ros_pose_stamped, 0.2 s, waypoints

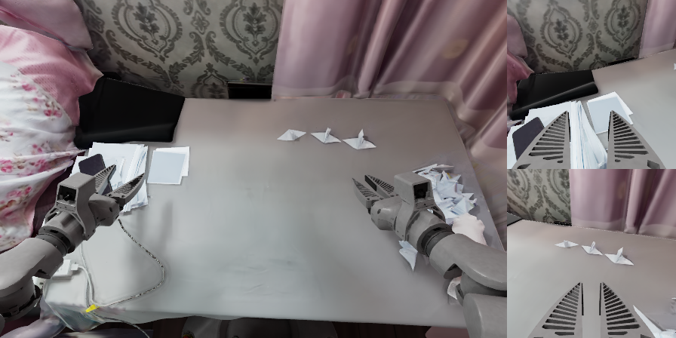R 541 -268 90, 76 21 -61, 27 -96 0, 29. L 543 338 117, 84 -8 -53, -20 -96 -17, 69. Camera 236 -21 716, 48 5 -88, 3 -100 -4
right_pose: {position: {x: 0.5410, y: -0.2681, z: 0.0900}, orientation: {x: -0.889, y: -0.122, z: -0.438, w: 0.060}}
right_gripper: {position: 0.0290}
left_pose: {position: {x: 0.5429, y: 0.3381, z: 0.1166}, orientation: {x: -0.865, y: 0.132, z: -0.483, w: 0.026}}
left_gripper: {position: 0.0691}

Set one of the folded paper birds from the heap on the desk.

right_pose: {position: {x: 0.5123, y: -0.2894, z: 0.0875}, orientation: {x: -0.896, y: -0.103, z: -0.428, w: 0.052}}
right_gripper: {position: 0.0306}
left_pose: {position: {x: 0.5410, y: 0.3214, z: 0.1192}, orientation: {x: -0.852, y: 0.184, z: -0.489, w: 0.016}}
left_gripper: {position: 0.0653}
